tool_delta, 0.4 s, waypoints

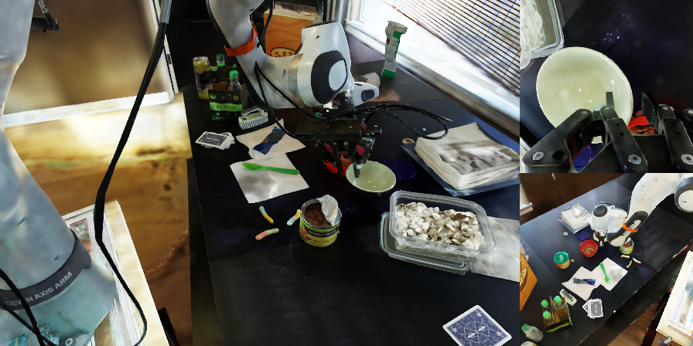R 201 495 588, 26 95 -15, -84 30 46, 36. Camera 553, -2 64 77, 100 3 0

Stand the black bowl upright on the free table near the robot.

R500502499500500500465
